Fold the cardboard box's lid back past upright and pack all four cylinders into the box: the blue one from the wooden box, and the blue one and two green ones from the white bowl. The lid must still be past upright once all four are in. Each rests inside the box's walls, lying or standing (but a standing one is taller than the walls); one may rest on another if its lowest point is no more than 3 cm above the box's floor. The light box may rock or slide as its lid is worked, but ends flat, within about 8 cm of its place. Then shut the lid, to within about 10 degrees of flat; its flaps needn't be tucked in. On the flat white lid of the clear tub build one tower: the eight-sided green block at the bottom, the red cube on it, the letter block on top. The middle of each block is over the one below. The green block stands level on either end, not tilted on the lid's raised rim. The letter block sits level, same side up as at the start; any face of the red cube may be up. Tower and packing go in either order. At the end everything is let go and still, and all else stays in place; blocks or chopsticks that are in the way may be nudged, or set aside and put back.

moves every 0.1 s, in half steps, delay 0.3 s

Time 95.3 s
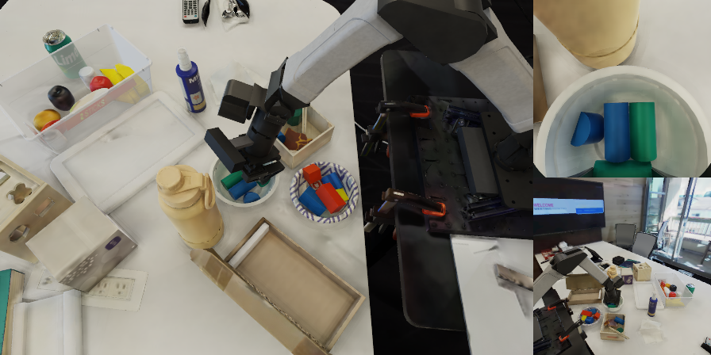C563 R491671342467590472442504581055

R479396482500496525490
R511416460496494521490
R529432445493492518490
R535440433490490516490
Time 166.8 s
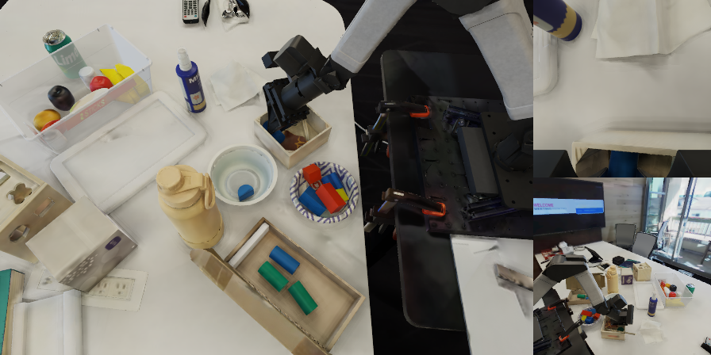C563 R506676372444582512574543552027

R500402514504500507490
R504400516504498504490
R510416484504484507490
R508430455509470511490
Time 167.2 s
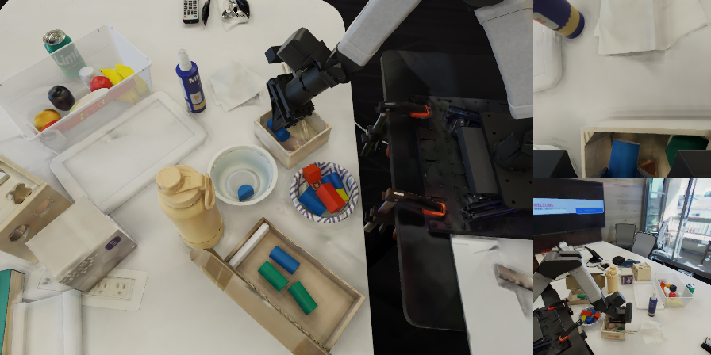C563 R509671371446583511575542551027

R510450450507470510490
R510456436509462508490
R508452426509456511490
R504450442509462511490
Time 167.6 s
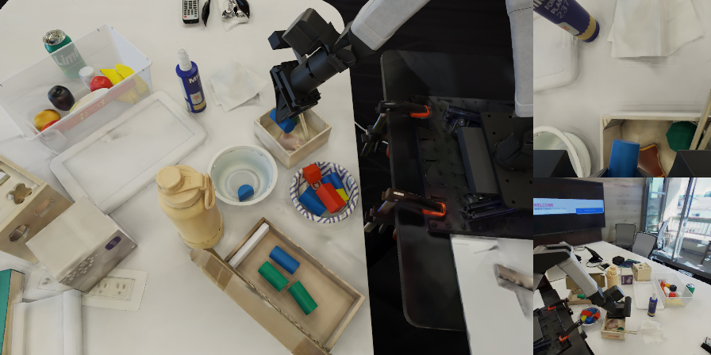C563 R511661369445583509572542555027

R503448438509460514490
R507448431510458516490
R508454441509464511490
R507454434510460513490
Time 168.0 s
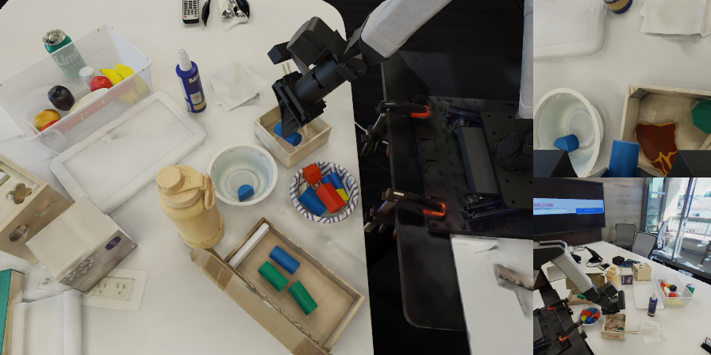C563 R513658359443582500561542567027

R510452431510458513490
R513458439509464511490
R512458433507460513490
R518460428507458510490
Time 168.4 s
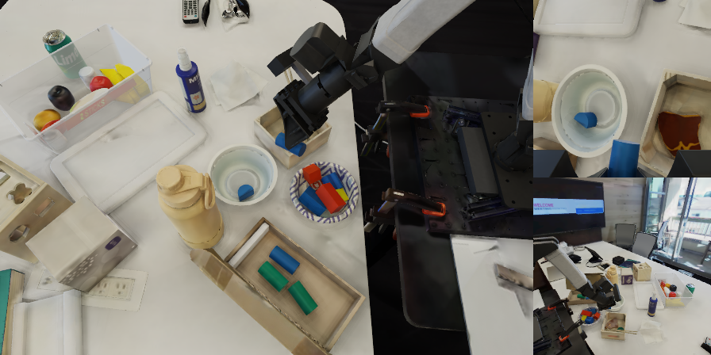C563 R514654349441580492546542578027

R517464441507464510490
R515466433507460510490
R518470428509456511490
R517474441507464510490
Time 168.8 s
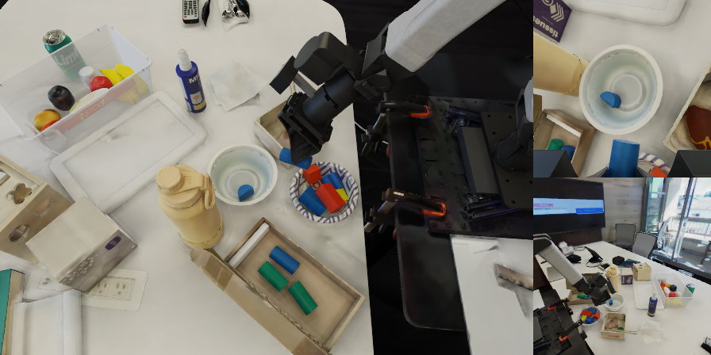C563 R515651338441579482529542586027

R520478435506462511490
R521480431507458510490
R518482445507466510490
R515484436506462511490
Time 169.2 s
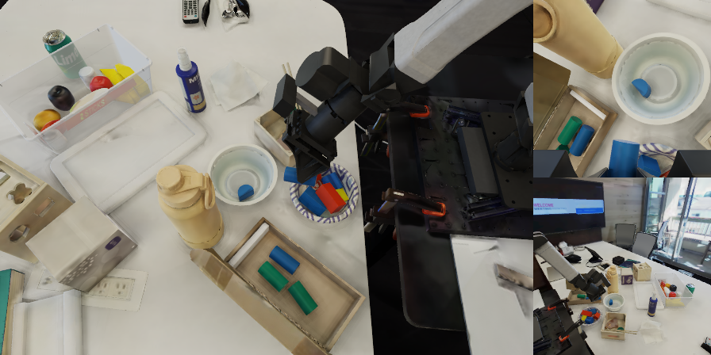C563 R516649328443578473511540591027

R520488432507458513490
R515488445506466511490
R517496438504462513490
R518504433504460513490
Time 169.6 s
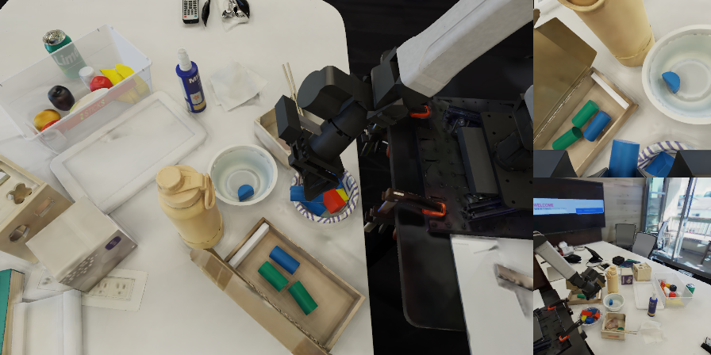C563 R518650318448578465494538592027

R518506445506466508490
R520516438507462507490
R515520433507458510490
R510514445506466508490
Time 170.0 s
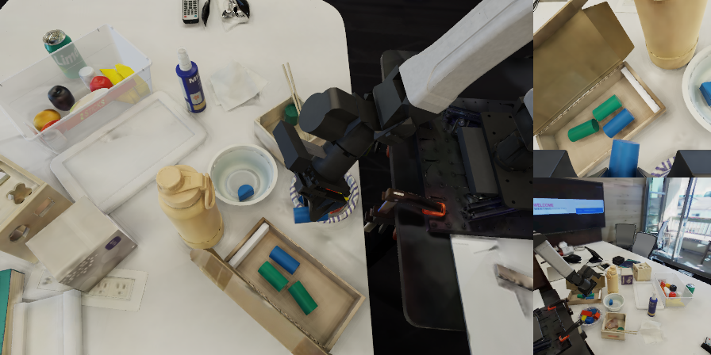C563 R519649307451576457475535590027

R503510438506462511490
R494506429504460516490
R488502438501466516490
R494504435503464514490
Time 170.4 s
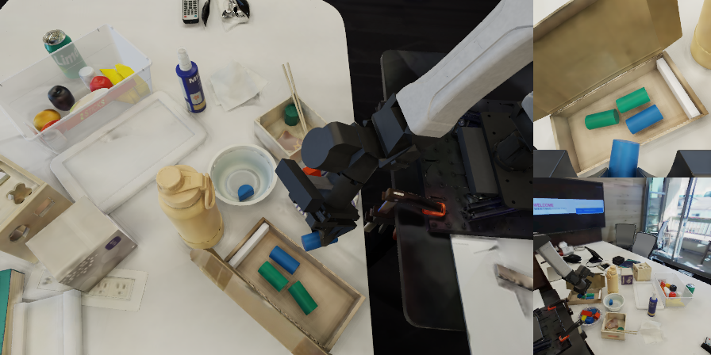C563 R522654297459577451459533585027

R498508431503460514490
R496506439503464514490
R500510432503462514490
R500514429503458514490
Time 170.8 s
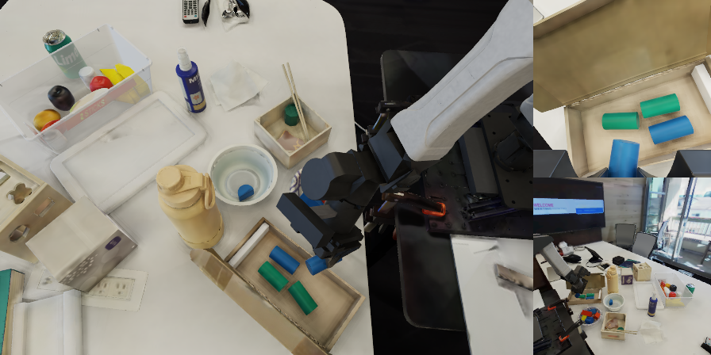C563 R523657287466577446444530577027

R496508439501466513490
R496520453501472513490
R494530466500480511490
R491534472500484508490
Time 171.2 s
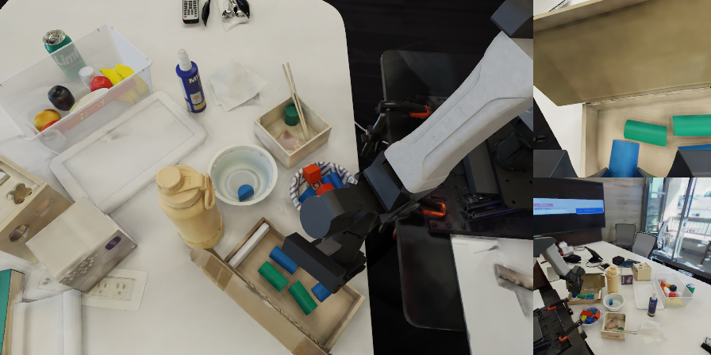C563 R526662277475578442429527565027

R497530480500488506490
R491520486499492507490
R489512489497494508490
R493510490499494507490
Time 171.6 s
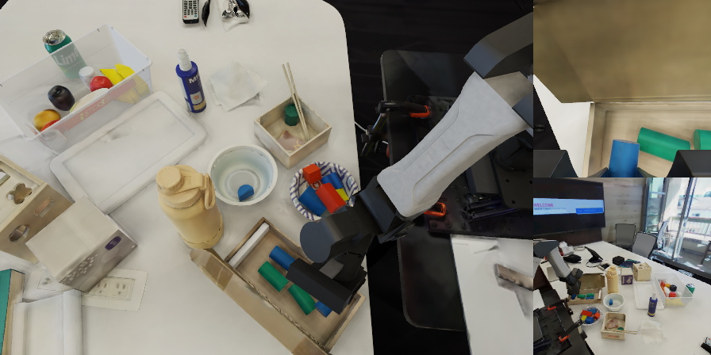C563 R527668272479578441424525560027

R494510492500494506490
R496510493499494504490
R496510493499494504490
R494508492499496504490
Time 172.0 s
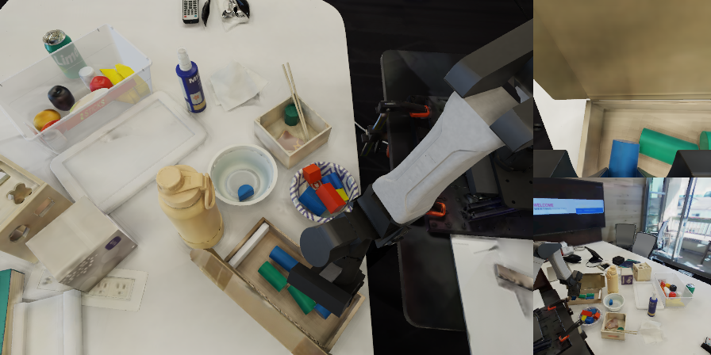C563 R527673272480578440423525558027

R493504493499496507490
R491498492499496507490
R493496493499496504490
R496496493
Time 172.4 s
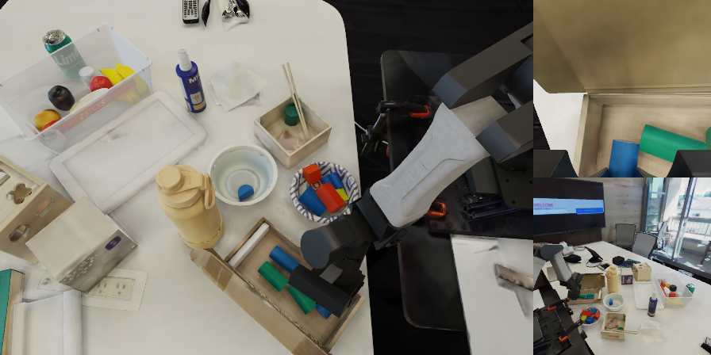C563 R528676272480578441423525558027

R496496493499496504490
R494494492499496504490
R494494492499496504490
R496494493
R494494494
R493494496
R493494496
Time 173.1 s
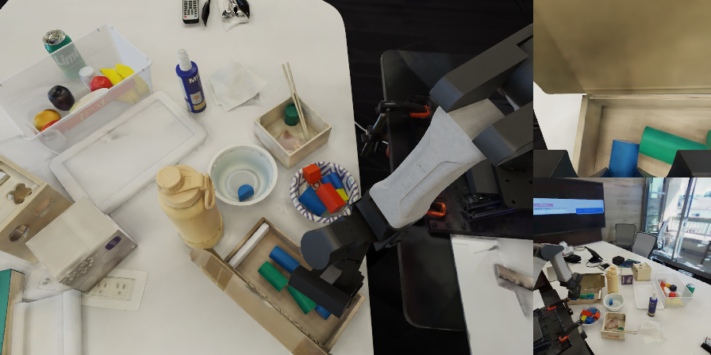C563 R528676272480578440422524558027

R493494496
R494496497
R496496499
hold
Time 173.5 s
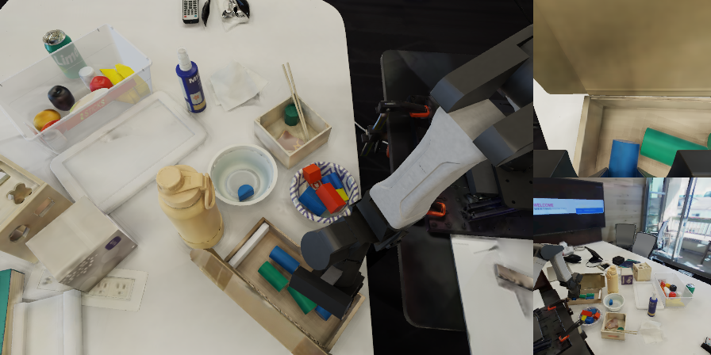C563 R528676271480577440421524557027

hold
hold
R499498499500500500514
R499498499500500500513
R500498500500500500513
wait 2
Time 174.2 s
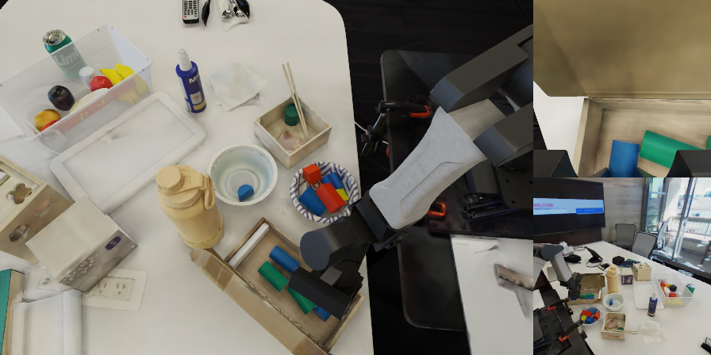C563 R527676271480577440421524557034

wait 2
R490466496497500506500
R479432490496500510500
R484418493497500508500
R494420497499500504500
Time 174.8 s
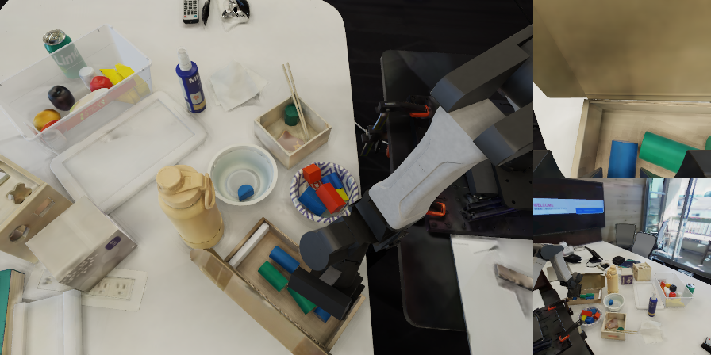C563 R527675271480577439421524557038

R510444504501500499500
R518462510503500494500
R496440499507506499462
R472410486511512503462
